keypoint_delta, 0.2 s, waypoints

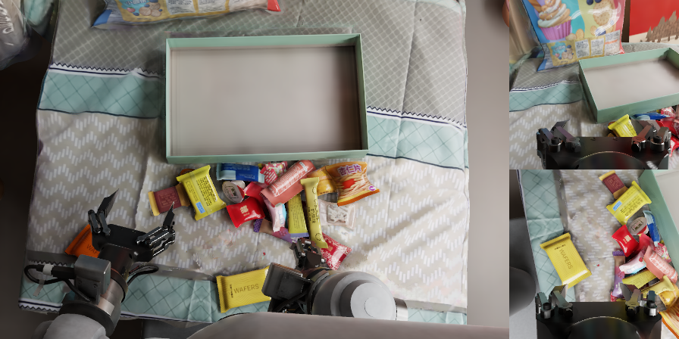R 49 1080 68, -23 95 21, 29 -14 94, 76. L -173 1034 180, 19 60 77, 97 -1 -23, 88. Camera 1176, 0 98 21, 100 0 0

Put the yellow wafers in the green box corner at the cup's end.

R481506499512499482481508481
